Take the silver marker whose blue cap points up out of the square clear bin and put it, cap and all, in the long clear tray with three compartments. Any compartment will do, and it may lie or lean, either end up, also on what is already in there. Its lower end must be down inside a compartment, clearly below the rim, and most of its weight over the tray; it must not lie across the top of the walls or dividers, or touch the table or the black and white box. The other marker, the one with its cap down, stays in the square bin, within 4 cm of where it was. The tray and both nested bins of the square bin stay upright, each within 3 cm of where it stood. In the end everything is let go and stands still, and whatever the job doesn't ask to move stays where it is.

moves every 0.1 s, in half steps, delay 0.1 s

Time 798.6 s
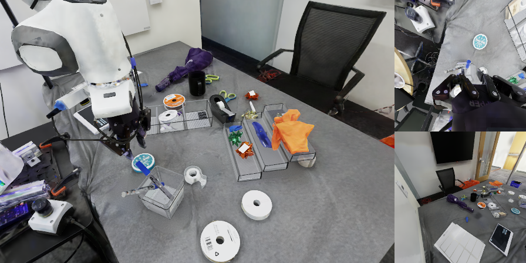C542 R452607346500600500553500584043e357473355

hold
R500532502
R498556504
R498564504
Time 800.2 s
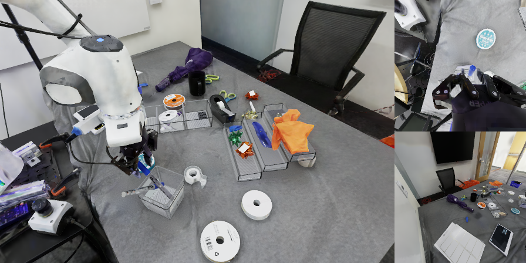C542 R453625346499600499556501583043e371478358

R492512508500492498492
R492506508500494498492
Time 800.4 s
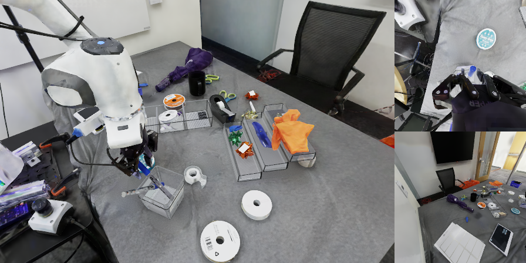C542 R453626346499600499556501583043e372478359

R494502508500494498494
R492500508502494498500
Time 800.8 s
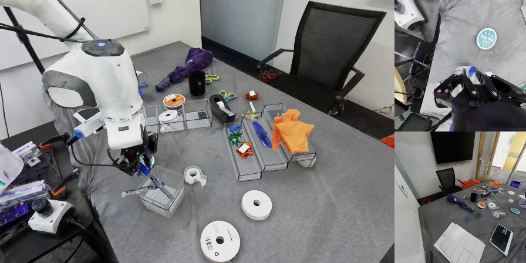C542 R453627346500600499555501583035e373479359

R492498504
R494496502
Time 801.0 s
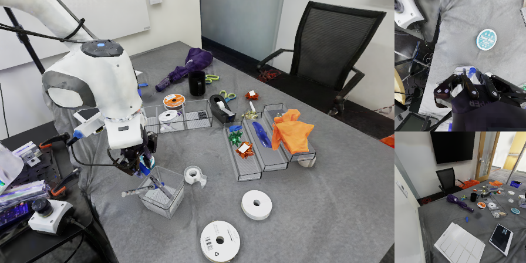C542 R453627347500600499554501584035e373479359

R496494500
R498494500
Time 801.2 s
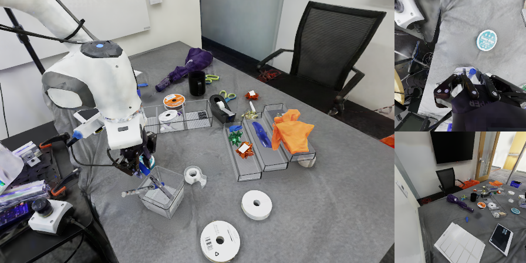C542 R452627347500600499553501585035e373479359

R500494500500500500492
R500494500500500500492
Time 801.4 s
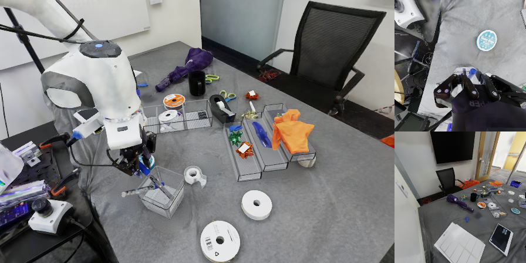C542 R452627347500600500553500585034e372478359

R498496500500500500494
hold
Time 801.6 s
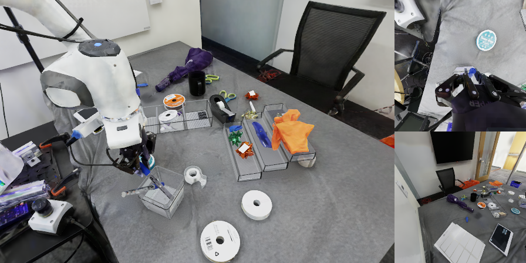C542 R452626347501600500553500585027e372478359

hold
hold
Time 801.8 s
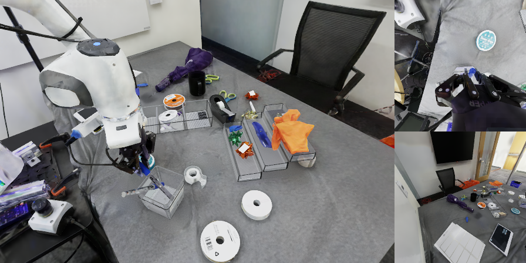C542 R452626347501600500553500585027e372478359

hold
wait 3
R500502500500500502472
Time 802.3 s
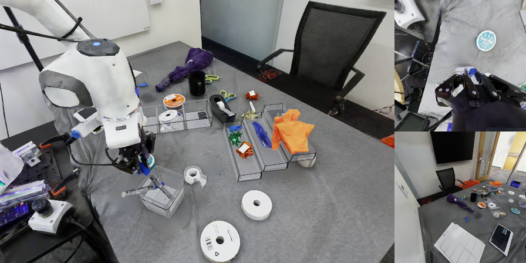C542 R452626347501600500553500585027e372478359

R500502500500500502472
R500502500500500502475
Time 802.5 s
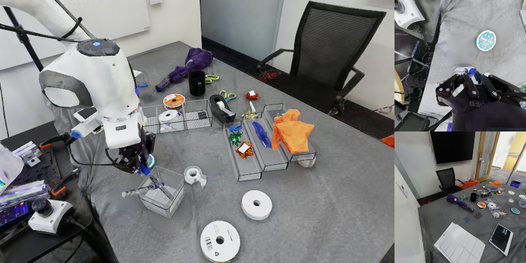C542 R452626347501600500553500585017e372478359

R500502500500500502483
R500502500500500502483
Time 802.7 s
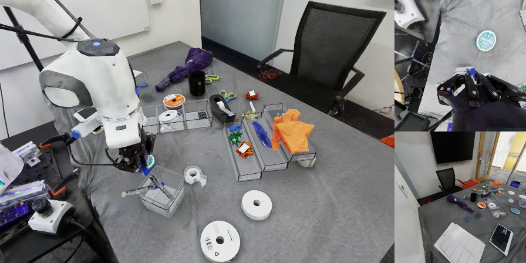C542 R452626347501600500553500585017e372478359

R500502500500500502483
hold
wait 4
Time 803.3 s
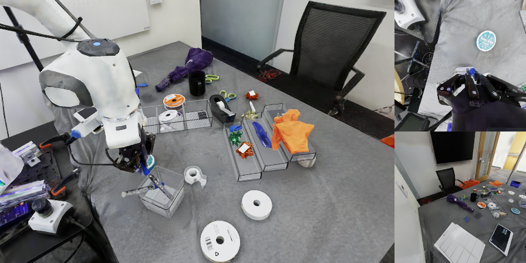C542 R452626347500600500553500585017e372478358

hold
hold
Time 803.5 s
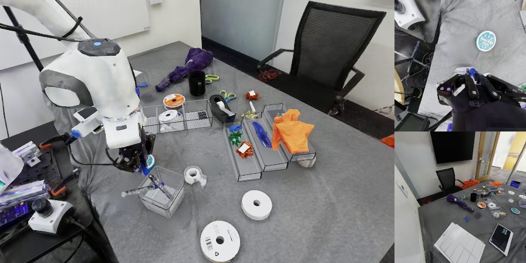C542 R452626347500600500553500585017e372478358

hold
hold
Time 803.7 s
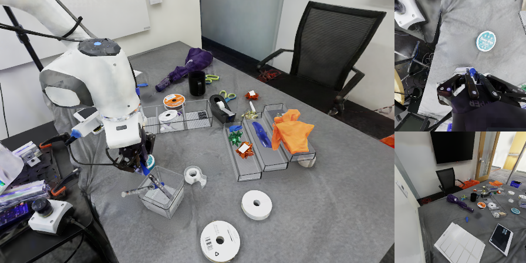C542 R452626347500600500553500585017e372478358

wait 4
R496474502
R492446506
R486398512
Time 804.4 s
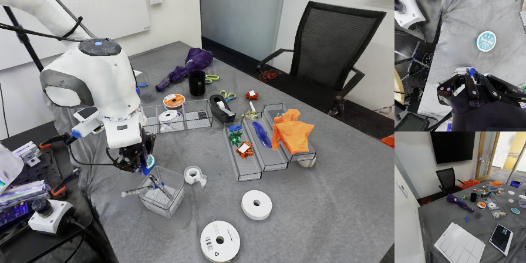C542 R452626347499600500552501585017e371478358

R480352517
R485324548500496492490
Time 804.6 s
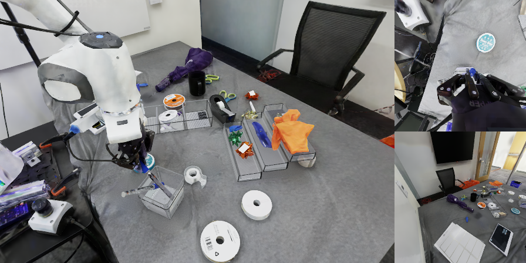C542 R451621347498600499551502586017e368476358

R486314576498488488490
R495344620496478484490
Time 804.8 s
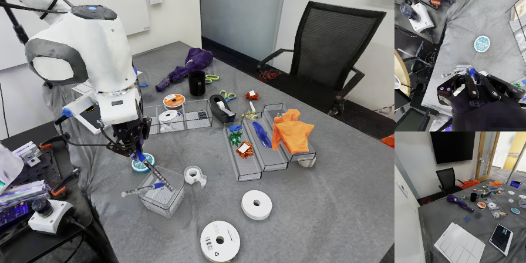C542 R451606350499600498548502587017e356473356

R504378654496472482490
R513422674496468482490
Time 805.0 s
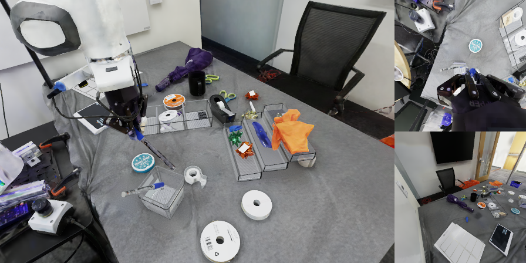C542 R452598358502600497543502590017e350471356

R519452681496468484490
R527476681496468484490
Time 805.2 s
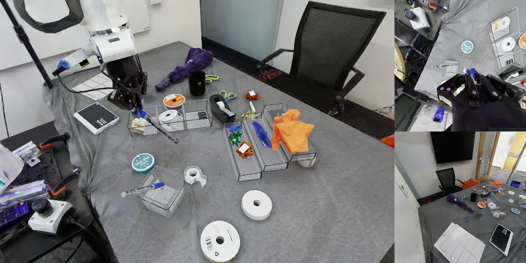C542 R453592371507600496535501594017e346471356

R537488679496468484490
R547504679498466482490
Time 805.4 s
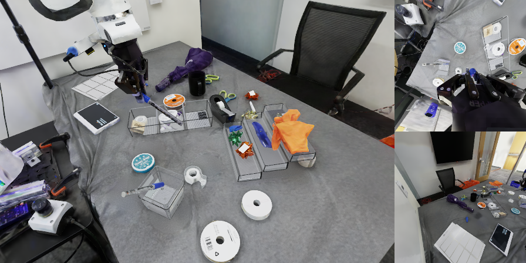C542 R454590384510599496525502597017e347471359

R555518682501466480490
R557542678503466480490
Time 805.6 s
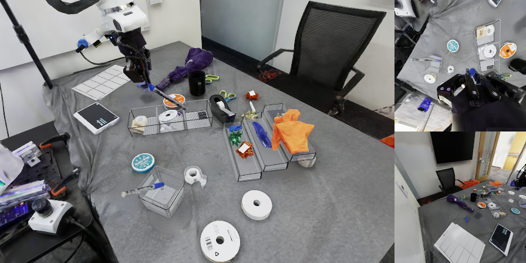C542 R457590401515599496513502599017e351472363

R557560674503468480490
R550590649502468482490
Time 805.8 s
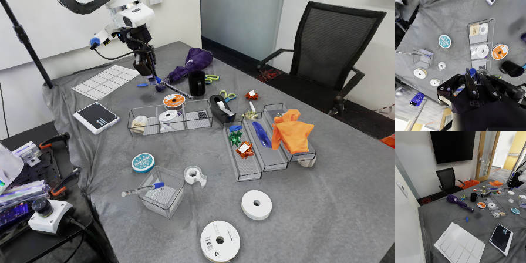C542 R459593410518598497506502600017e355473366

R545612629504470482490
R536622591504476484490
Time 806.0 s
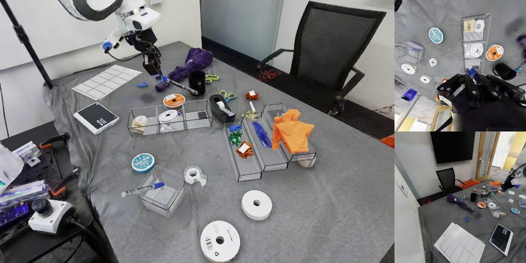C542 R462599421522597498497503600017e361475371

R528622563506480486490
R523604541506488490490
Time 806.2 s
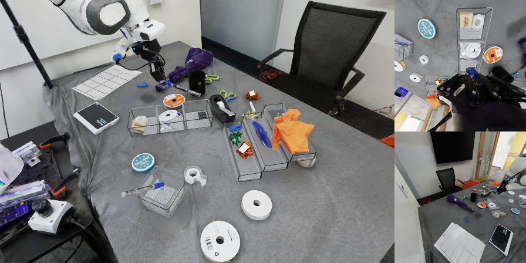C542 R463609427525597500490503599017e368479375

R521584527506496492490
R519546521504500492490
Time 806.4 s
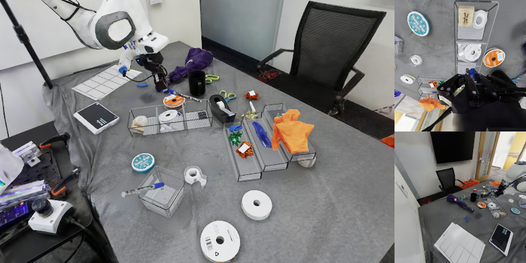C542 R464619429525597501486502599017e374483378

R516516518504502492490
R514494518506502492490
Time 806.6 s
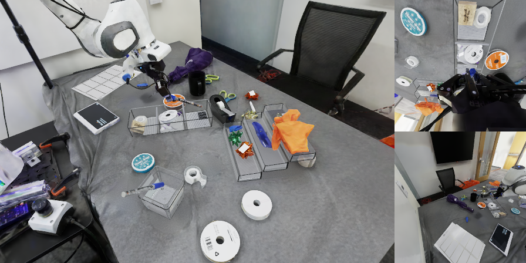C542 R465624429525597501485503599017e377485380

R510484516506502492490
R510482514506502492490
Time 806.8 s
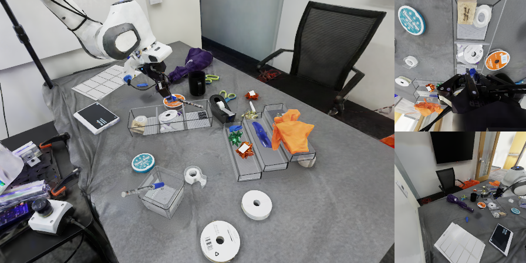C542 R465624429526597501485503599017e378486381

R508484512506502494490
R504488510504502494490
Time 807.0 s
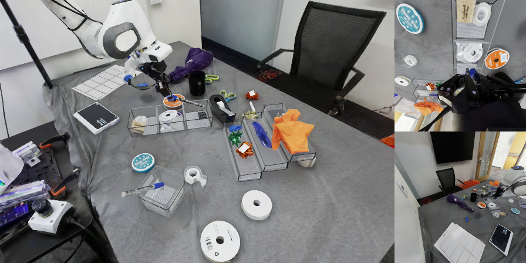C542 R466624430527596502486502599017e378486381

R500490506
R498494502
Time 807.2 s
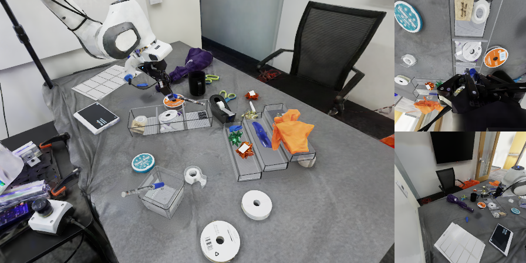C542 R467623431528596503486501599017e378486381

R494496498
R494496494
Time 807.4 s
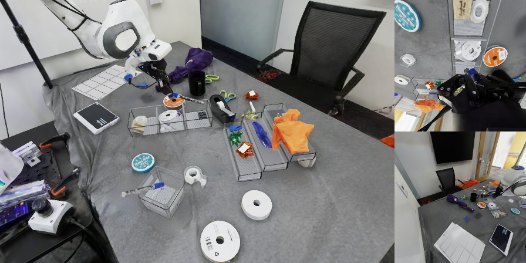C542 R467623432529596503486501599017e377486382

R494498494
R494498494
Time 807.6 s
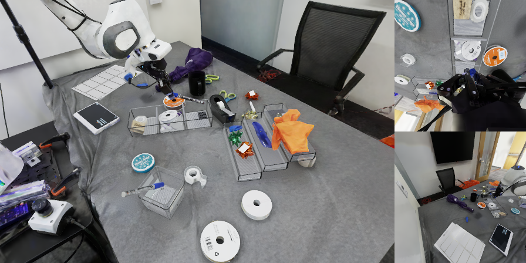C542 R467623432529596503486501599017e377486382

R494500496
R494500498
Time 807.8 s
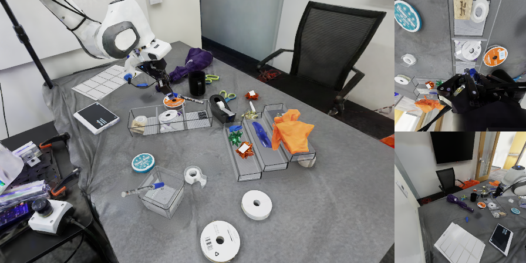C542 R467622431529596503486501599017e377486382

hold
hold
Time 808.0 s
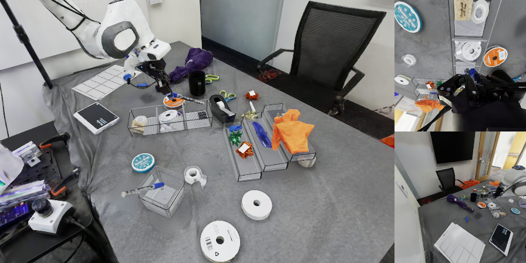C542 R466622431529596503486501599017e377485381

hold
hold
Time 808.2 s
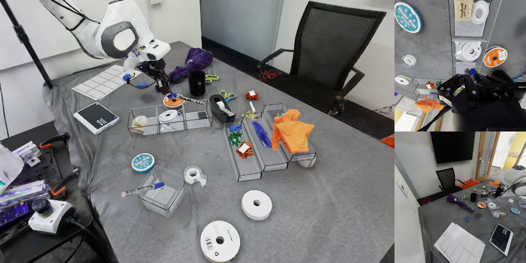C542 R466622431529596503486501599017e377485381

hold
R510526500
R516548500500500502490
R520562499
R520570501
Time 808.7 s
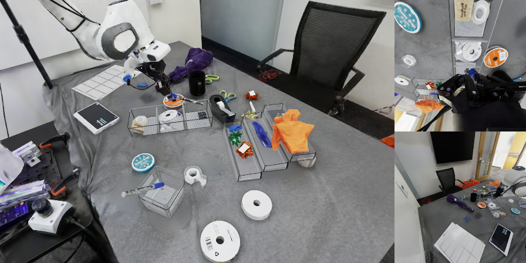C542 R466625430529596503486501599017e378486382

R522566505
R524558507
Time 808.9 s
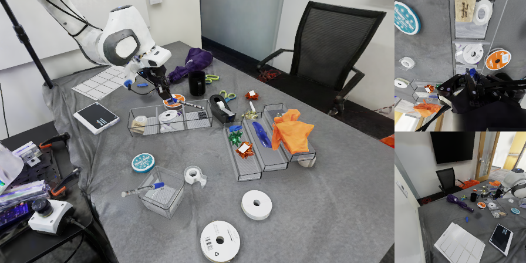C542 R466629429528596503486500599017e380488383

R524548509
R522538511
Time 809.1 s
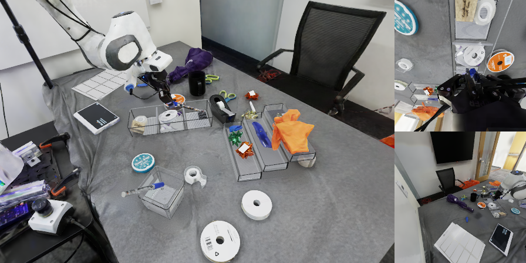C542 R466632429528596504486500599017e382490384

R520534511
R520532511
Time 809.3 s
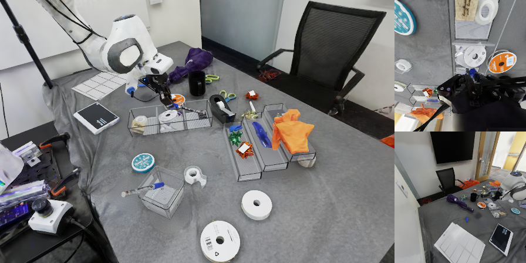C542 R466634429528596504486500599017e383491385

R518532510
R518534510
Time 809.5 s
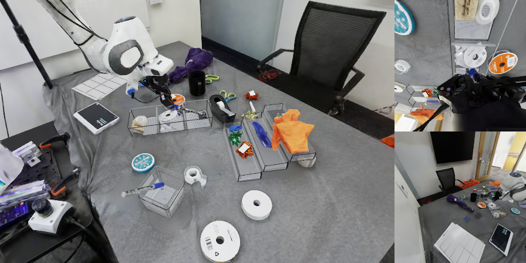C542 R466635429528596504486500599017e383492385

R518530510
R518526508
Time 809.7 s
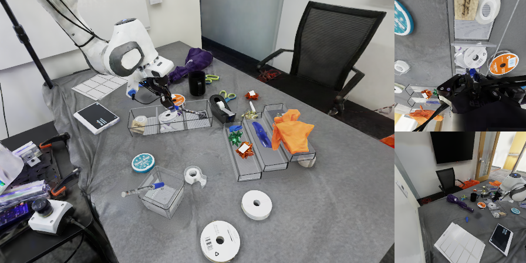C542 R466637430528596504486500599017e384492386

R518520508
R518516508
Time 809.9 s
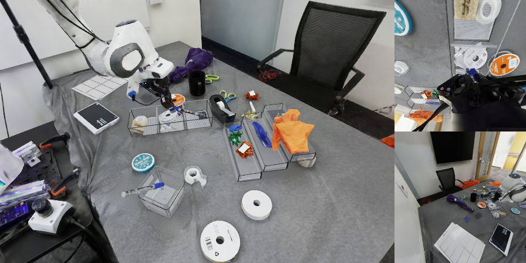C542 R466637430528596504486500599017e384493386

R518514508
R518514508
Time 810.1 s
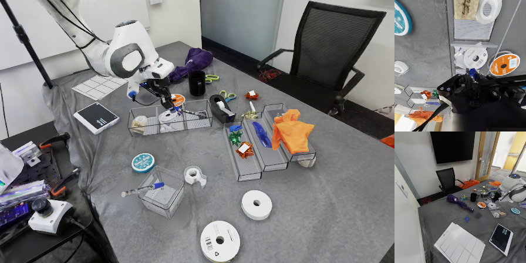C542 R467637430528596504486500599017e385493387

R516514506
R510512504
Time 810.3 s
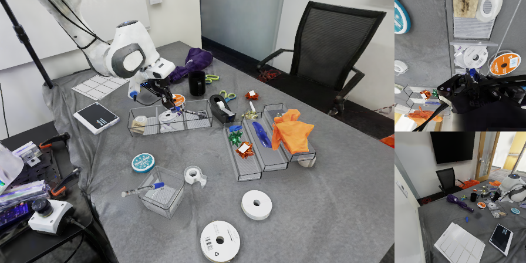C542 R468638430528596504486500599017e385494387

R506506502
hold
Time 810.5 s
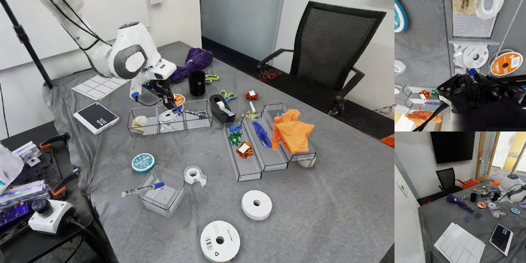C542 R469640431528596503486501599017e386495388

hold
R498496498
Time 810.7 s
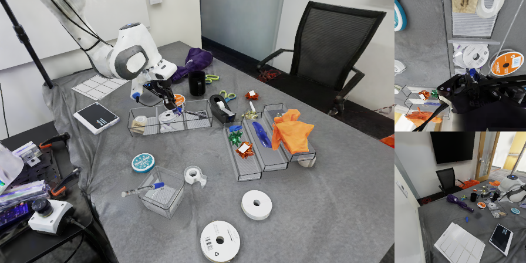C542 R469640431528596503486501599017e386495388

R496496498
R496496498
R496496498
R496496498
R496496498
R496496498
R496496498
R496496498
R496496498
R496498498
R496498498
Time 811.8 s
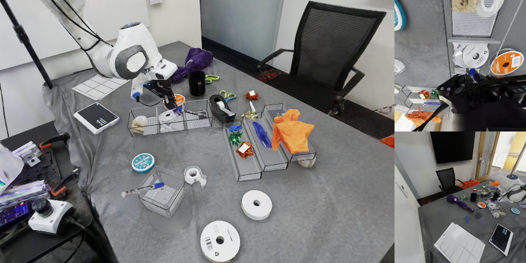C542 R469639431529596503486501599017e386495388

R494500498
R494500498
R496500498
